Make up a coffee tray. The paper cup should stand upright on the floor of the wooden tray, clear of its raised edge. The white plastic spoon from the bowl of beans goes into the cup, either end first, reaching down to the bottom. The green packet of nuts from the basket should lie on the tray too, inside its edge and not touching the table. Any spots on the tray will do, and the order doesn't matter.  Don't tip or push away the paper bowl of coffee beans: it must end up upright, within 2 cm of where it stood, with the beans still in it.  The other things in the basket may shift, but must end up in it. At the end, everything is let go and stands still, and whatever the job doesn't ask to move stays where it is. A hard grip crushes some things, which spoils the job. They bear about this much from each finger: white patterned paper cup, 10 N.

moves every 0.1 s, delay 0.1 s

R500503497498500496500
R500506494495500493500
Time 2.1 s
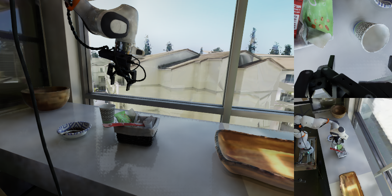C513 R466532431482597519412476541088e408432326

R500511489491500486500
R499515485489501481500
R498517483488501478500
R496516480487501477500
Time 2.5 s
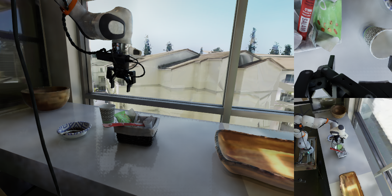C513 R467537427500600506409497541088e407432326

R497514479488501477500
R498513478488501477500
R499512479489501478500
R499510481491501480500
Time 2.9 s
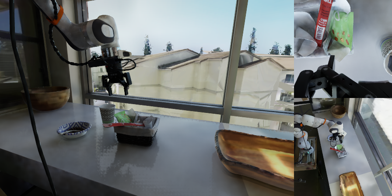C513 R466542422519598494411520540088e405432326

R499508484492501483500
R500503488495501488500
R501502489496501490500
R502502488495502491500
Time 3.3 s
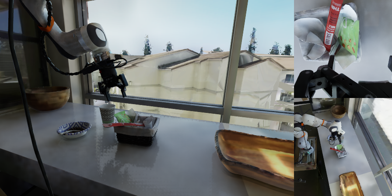C513 R466545420532594488414534538088e404432327

R501503487494502490500
R500504488494501489500
R499504489494501489500
R500503491495501492500
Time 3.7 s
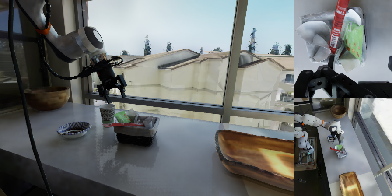C513 R466547417541590483418544536088e404432328

R500501493496501495500
R501499495498501497500
R502498496498501497500
R502497496499501497500
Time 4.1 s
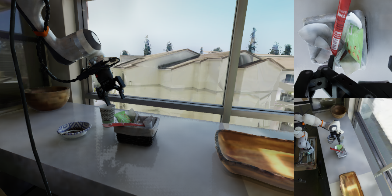C513 R466547417542589482419546536088e404432328

R502497496499501497500
R501498497
R500498498
hold
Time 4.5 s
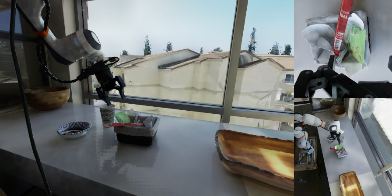C513 R466547416544588480420548536088e403432328

hold
hold
hold
hold
R500504501500500500460
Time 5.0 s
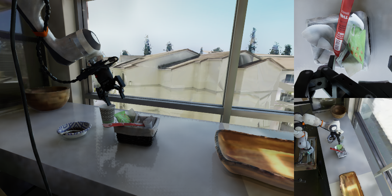C513 R466547416544588480420548536087e403432328

R501510502500500500460
R503518504500500501460
R504527506500500501460
R505529507500500501460
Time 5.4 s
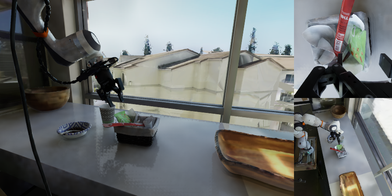C513 R466549415545587479421549536054e404432329

R507528507501500501464
R508525506501500502474
R510521505502500502485
R511515505502500502500
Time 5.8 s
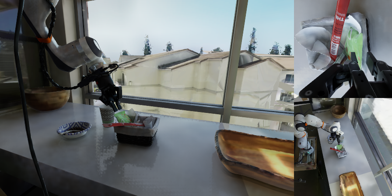C513 R467555415545587478421550535018e407433333

R511510505503500501500
R511506504503499501500
R512503504503499501500
R512501503502499502500
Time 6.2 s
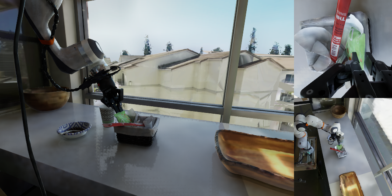C513 R469556415545587478421550536018e408434334

R513500502
R512500502502499502500
R512499502502498502500
R513498502502498502500
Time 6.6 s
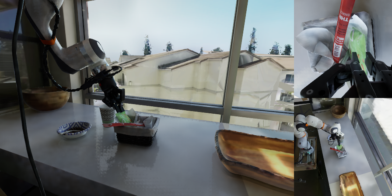C513 R471556414544587477422550537018e408434333

R512497503502497502500
R511498503502497502500
R509498504502497502500
R508499504501497502500
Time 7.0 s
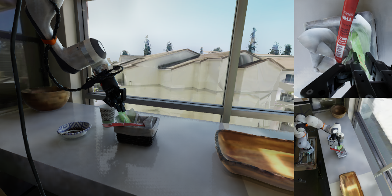C513 R472555413544587477422550538018e408433333

R507499505501497502500
R507500505501497502500
R506500504501497502500
R504501503
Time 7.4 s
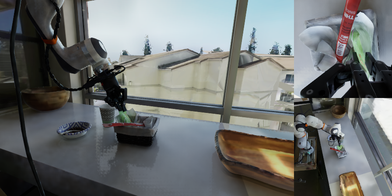C513 R474555414544587479421549536018e408433333

R501501501
R499501501
R498501501
R497501501
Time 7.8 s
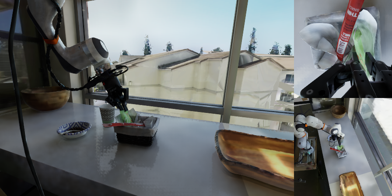C513 R474555414544588480420548535018e409433333

R497501501
R497501501
R498501501
R498501501
R498501501
R498501501
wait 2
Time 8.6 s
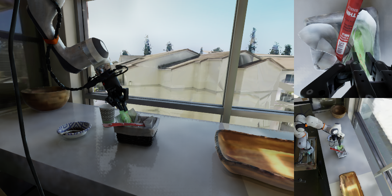C513 R474555414543588480420548536018e409433333

hold
hold
hold
hold
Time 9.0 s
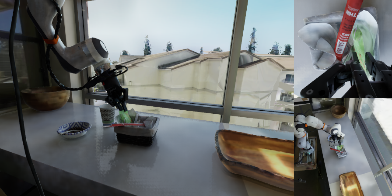C513 R474555414543588480420548536018e409434333

hold
R502503499
R503505498
R504507498
R505509498
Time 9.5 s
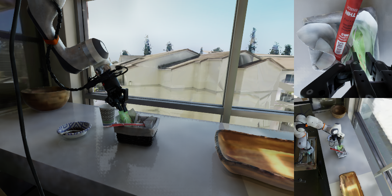C513 R473557414543588479419548535018e409434334

R506510498
R507509498
R507506498
R506504498
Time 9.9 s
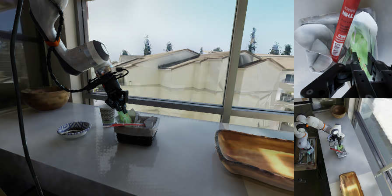C513 R474558414542588479419547535018e410434335

R506504498
R506503499
R505503499
R504502498
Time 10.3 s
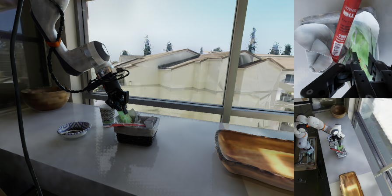C513 R475559414542588479419547535018e410434335

R502501498
hold
R500498498
R499498498
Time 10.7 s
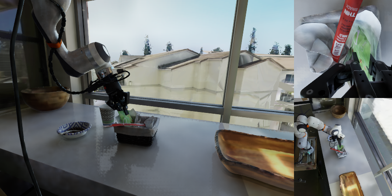C513 R475560414543588479420548535018e411434335

R499498498
R499498498
R499498498
R499498499
R499498499
R499498499
R499498499
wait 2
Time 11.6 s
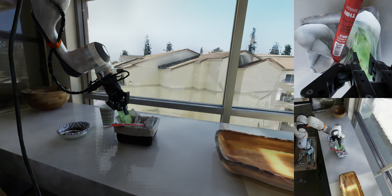C513 R475559414543588480420548536018e410434335

hold
hold
hold
hold
R500500501500500500482
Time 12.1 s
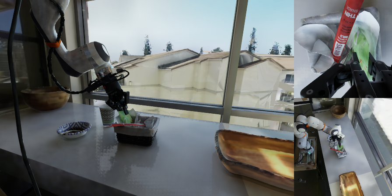C513 R475559414543588480420548536017e410434335

R500500501500500500482
R500500500500500500484
R501501500500500500495
hold
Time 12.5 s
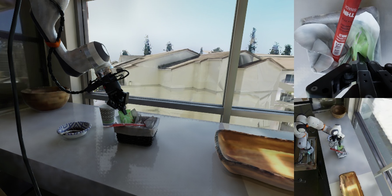C513 R475559414544588480420548536002e410434334

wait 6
R498495501
R495489502
R489474505
R484459507
R481441507
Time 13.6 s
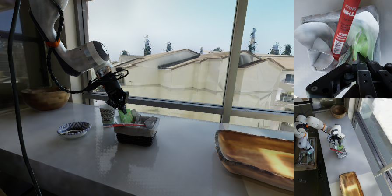C513 R474556415544588481420548536001e408433333

R480429506
R483420504
R487417501
R490439499498500503499
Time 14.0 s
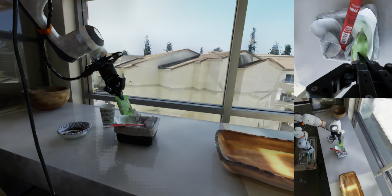C513 R471533417546587481422550538001e402432326

R491463498498499504499
R491485498497499504499
R490496499497499505499
R491499500497499505499
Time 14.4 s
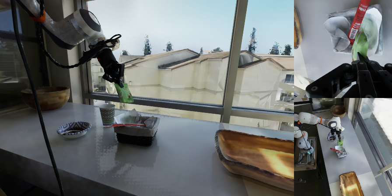C513 R471527417547586482422550538001e399431322

R491499500497499505499
R493497501498499504499
R496497503
R499497503
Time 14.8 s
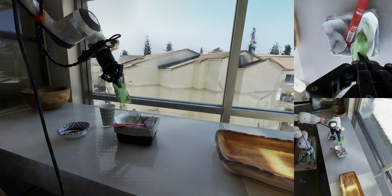C513 R469527416544588480420548536001e399431322

R501499502
hold
hold
hold
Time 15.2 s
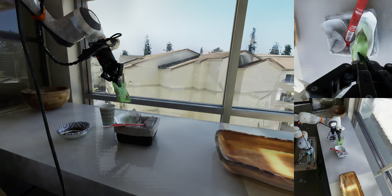C513 R469527417543588480420548536001e400431322

hold
hold
hold
R512500495
R524501490500500499499
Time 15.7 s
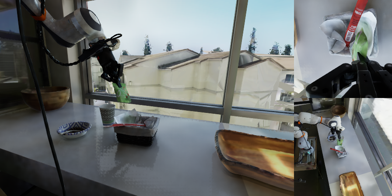C513 R469527417543588480420547536001e400431322

R537501485
R546502483500498497499
R552502483500497496499
R541503488500497496499
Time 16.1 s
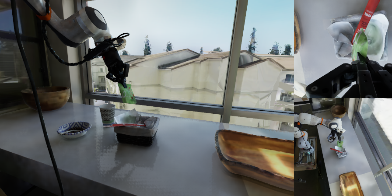C513 R479527411542588478420547536001e402431322

R540504488500497497499
R541504488500497496499
R547503486501496496499
R540503489501496496499
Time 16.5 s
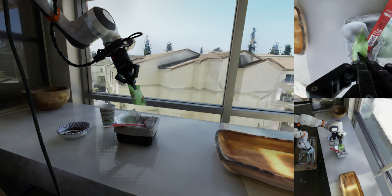C513 R490528407543587478420548536001e404431323

R542503488501497496499
R543503487500497496499
R547503486500496496499
R540502490500496497499
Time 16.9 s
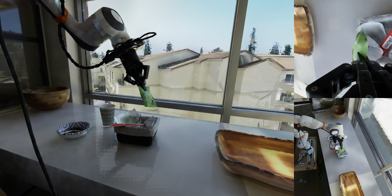C513 R501529402544587479420549535001e406432323

R542502489500496497499
R544502489500496496499
R549502487500496496499
R540502490500497496499
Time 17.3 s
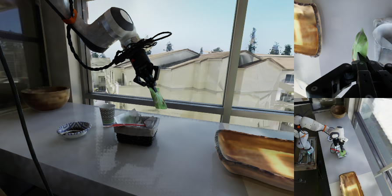C513 R512529398545587479420550534001e409432324

R541503490500497496499
R543502490500496496499
R548502488500496496499
R541502490500497497499
